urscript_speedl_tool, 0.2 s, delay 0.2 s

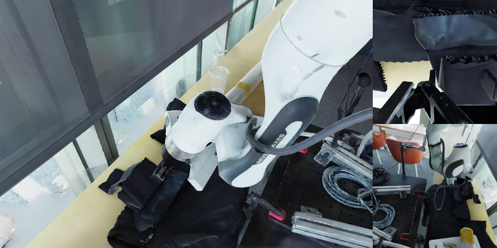R -72 620 445, -37 91 21, -49 0 -87, 62. Camera 747, 0 69 72, 100 0 0

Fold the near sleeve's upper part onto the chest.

speedl(in_tool([0.000, 0.000, 0.000, 0.00, 0.00, 0.00]), a=5)
rq_move(77)
